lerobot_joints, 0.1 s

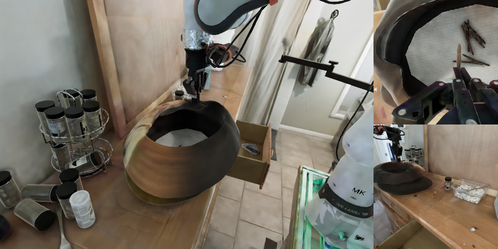R joints -33 -8 33 -123 5 113 0, 497 17 490, -6 0 -100, 1 100 0, 5. Camera 240 594 789, 37 -76 -53, -88 -48 6
{"j1.pos": -32.7, "j2.pos": -8.1, "j3.pos": 33.3, "j4.pos": -123.2, "j5.pos": 4.6, "j6.pos": 113.1, "j7.pos": -0.2, "grip.pos": 5}

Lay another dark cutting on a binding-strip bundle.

{"j1.pos": -37.1, "j2.pos": -11.2, "j3.pos": 27.0, "j4.pos": -124.7, "j5.pos": 5.7, "j6.pos": 112.9, "j7.pos": -10.4, "grip.pos": 0}
